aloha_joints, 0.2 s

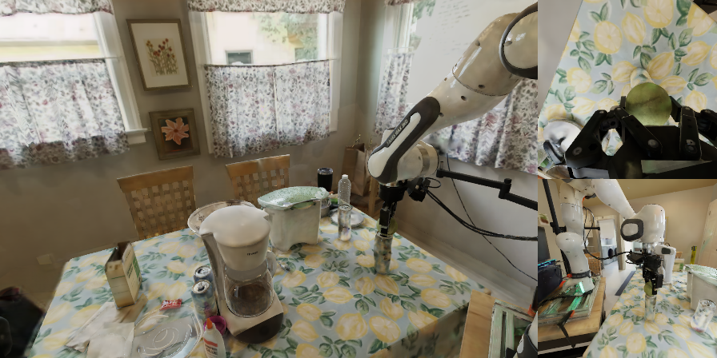R joints -5 7 -30 -140 5 147 -43, 397 -278 181, 0 -1 -100, -11 99 -1, 66. Camera 171 552 702, 63 -68 -38, -75 -66 -6
[-0.084, 0.114, -0.517, -2.444, 0.081, 2.559, -0.753, 0.75]

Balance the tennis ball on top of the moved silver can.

[-0.084, 0.116, -0.517, -2.435, 0.082, 2.552, -0.753, 0.63]
